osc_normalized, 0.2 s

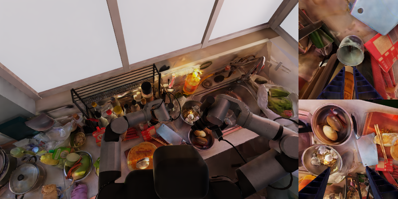R 321 -231 289, 0 0 -100, -50 86 0, 69. L 455 31 110, 19 12 -97, -95 26 -15, 18. Camera 40 55 1202, 46 -1 -89, -5 -100 -2

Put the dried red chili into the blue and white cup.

[0.000, 0.000, 0.000, 0.000, 0.000, 0.000, -0.36, -0.104, -0.027, 0.104, -0.171, -0.002, 0.167, 0.65]
